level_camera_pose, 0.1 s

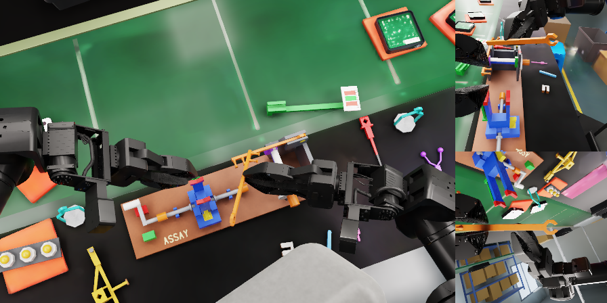R 42 900 224, -97 19 16, -11 -91 41, 9. L -77 904 222, 74 67 -2, -66 72 -23, 27. Camera 1142, 0 96 29, 100 0 0
R510725306403519516489409541009 L481726305574567498434572477027

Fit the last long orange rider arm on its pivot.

R505724305402510518499412548000 L481726306574567498434572477027
